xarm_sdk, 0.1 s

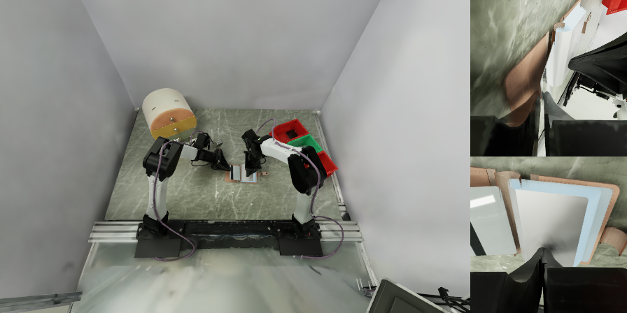R 277 -89 33, 8 19 -98, -3 -98 -19, 0. L 310 7 24, -3 -90 -44, 5 -44 89, 1. Camera -188 9 956, 52 -3 -85, -1 -100 3
right.set_servo_cartesian([277.5, -88.7, 32.9, -169.0, -4.2, -2.3])
right.set_gripper_position(0)
left.set_servo_cartesian([310.0, 7.3, 23.7, 116.4, 3.1, -0.4])
left.set_gripper_position(12)

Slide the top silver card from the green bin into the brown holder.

right.set_servo_cartesian([275.5, -92.6, 24.0, -170.6, -3.9, -2.6])
left.set_servo_cartesian([310.3, 3.3, 33.4, 115.4, 2.1, -2.4])
left.set_gripper_position(0)
